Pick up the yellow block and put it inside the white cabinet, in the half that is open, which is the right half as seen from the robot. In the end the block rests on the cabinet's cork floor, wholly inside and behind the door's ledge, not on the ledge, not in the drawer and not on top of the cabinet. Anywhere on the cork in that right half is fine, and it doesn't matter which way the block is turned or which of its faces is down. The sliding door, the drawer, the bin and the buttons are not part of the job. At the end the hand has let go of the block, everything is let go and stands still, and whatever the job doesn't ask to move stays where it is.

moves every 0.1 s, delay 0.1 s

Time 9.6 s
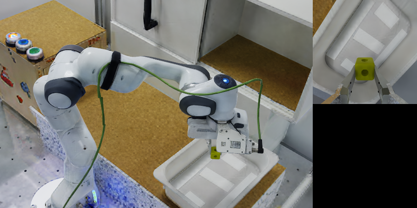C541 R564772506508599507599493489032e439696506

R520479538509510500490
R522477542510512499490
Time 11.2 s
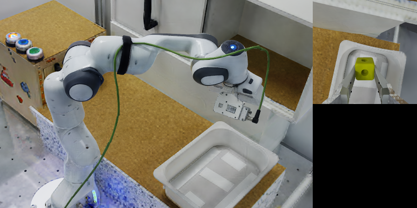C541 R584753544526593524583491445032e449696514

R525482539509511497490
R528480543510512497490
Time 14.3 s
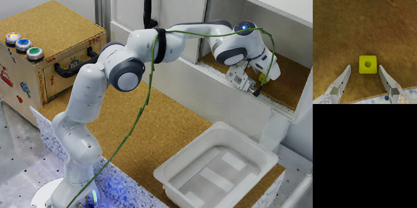C541 R617753594544584533559500419054e476707537

R495491495499499500526
R490482491499500500526
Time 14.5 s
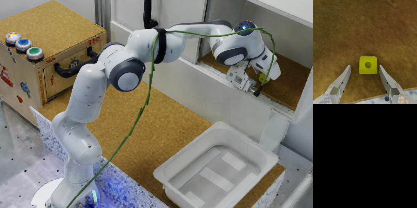C541 R617753594544584533559500420066e476707537

R479467485499500501514
R468456479
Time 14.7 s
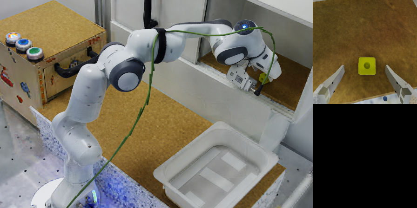C541 R617750593545583533559500419079e475707537

R453448471
R444445464
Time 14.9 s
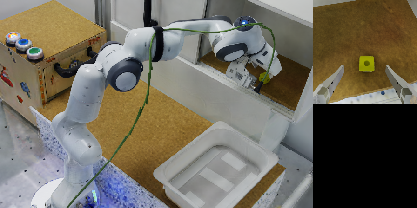C541 R614742591545583534560500420079e472705535

R435452459
R429461456498502502500
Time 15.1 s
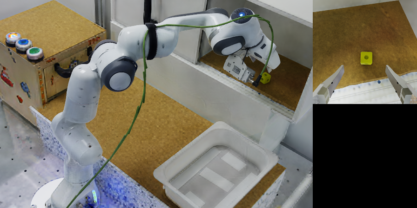C541 R608733587545583534561500420079e467702531

R438477464499502502500
R449491473499502503500
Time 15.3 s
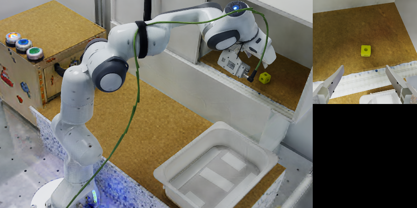C541 R601726581546582534560500420079e461699526

R461501481498501503500
R471506486497502503500
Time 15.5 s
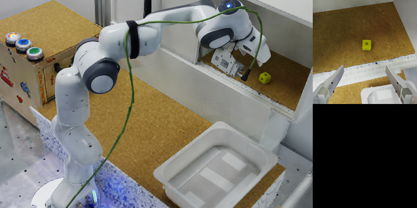C541 R596724579545582535561501421079e456697523

R476506489497502502500
R478504489497502502500
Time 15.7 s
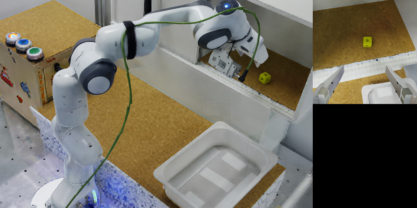C541 R595724578544583535561501421079e455697521

R477502489497502501500
R476501488497502501500
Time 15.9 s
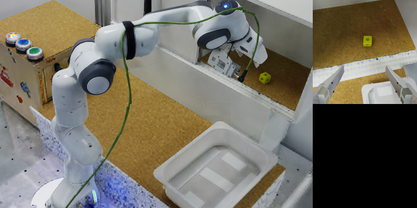C541 R594724577544583535561501421079e454697521

R477501489498502501500
R479503491498502502500
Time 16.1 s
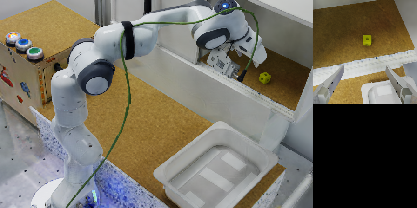C541 R593723577545583535561501421079e453696520

R481504492498502502500
R483505493497502502500
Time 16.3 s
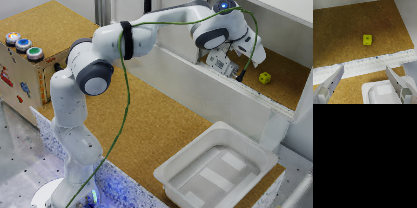C541 R593723576544583535561501421079e453696520

R484505493497502501500
R484505493497502501500
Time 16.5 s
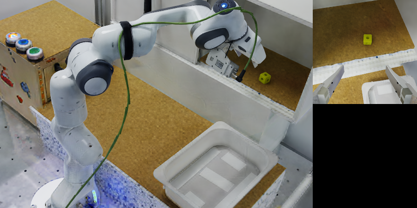C541 R592723576544583534560500420079e453696520

R485504494
R487503496
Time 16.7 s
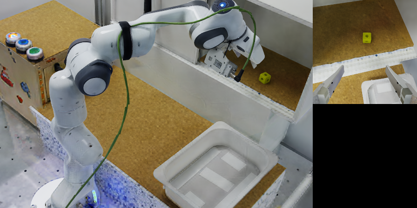C541 R591724575544584533560500420079e451696519

R492502498
R497502499
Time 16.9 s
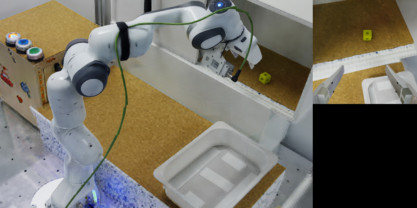C541 R588724574544584532559500420079e449696517

hold
R504500502
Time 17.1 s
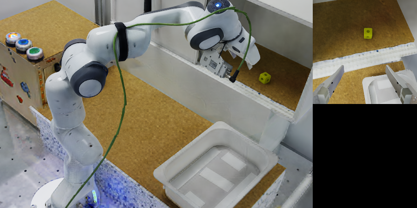C541 R587724574544584532560500420079e449696517

R505499502
R505499501
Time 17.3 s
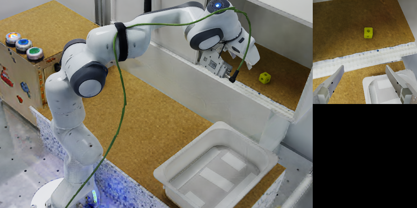C541 R587724575544584532560500420079e449696517

R505499500
R505499500
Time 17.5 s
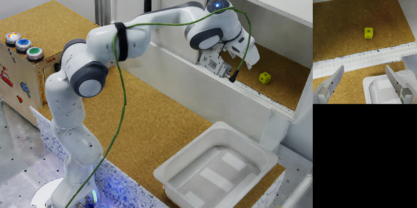C541 R587724575544584532560500420079e449696517

R505499500
R505499500
R505500500
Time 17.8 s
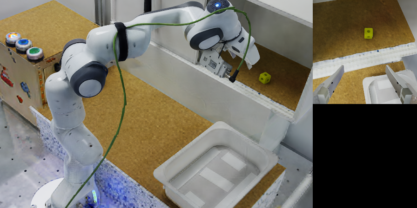C541 R588724575544584532560500420079e449696517

R505500500
R504500500
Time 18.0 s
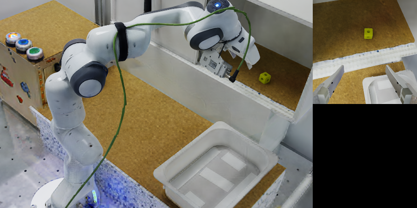C541 R588724575544584532560500420079e449696517

R504499500
R503499500
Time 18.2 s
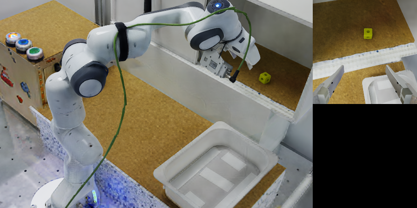C541 R588724575544584532559499419079e449696517

hold
hold
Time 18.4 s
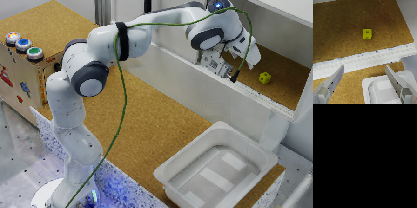C541 R589724575545584532559499419079e450696517

hold
hold
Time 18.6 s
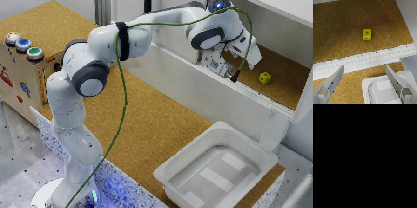C541 R589724575545584532559499419079e450696518

R498500500
hold
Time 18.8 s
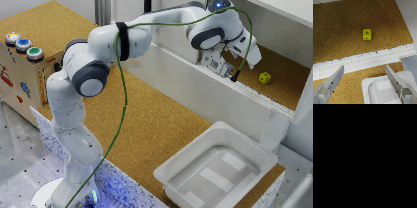C541 R589724575545584532559499419079e450696518

hold
hold
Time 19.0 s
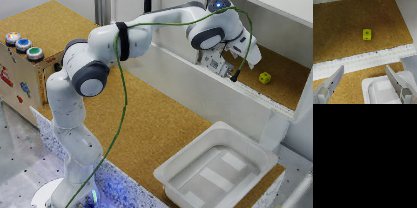C541 R589724575545584532559499419079e450696518

hold
hold
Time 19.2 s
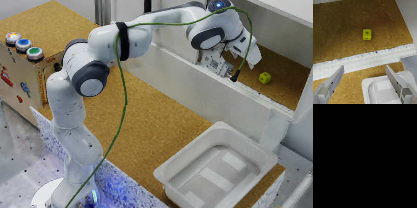C541 R589724575545584532559499419079e450696518

hold
hold
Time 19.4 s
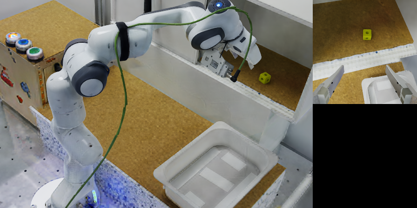C541 R589724575545584532559499419079e450696518

hold
hold
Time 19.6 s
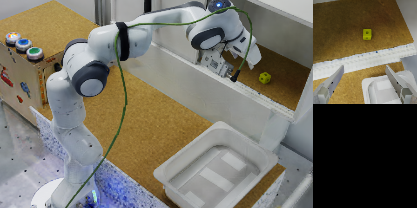C541 R589724575544584532559499419079e450696518

hold
hold
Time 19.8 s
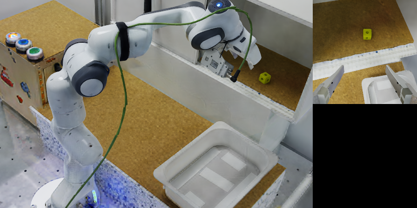C541 R589724575544584532559499419079e450696518

done
